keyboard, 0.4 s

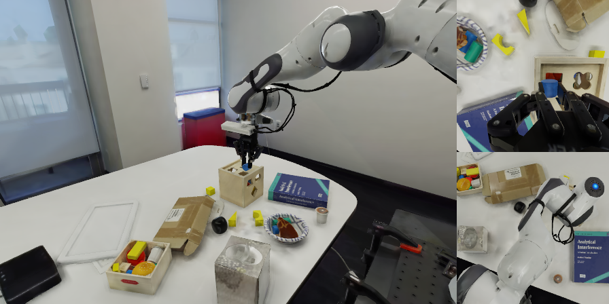R 62 421 933, -7 99 -11, -75 2 66, 28. Camera 597, -1 36 93, 100 3 0

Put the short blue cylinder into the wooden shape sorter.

> r2 x28
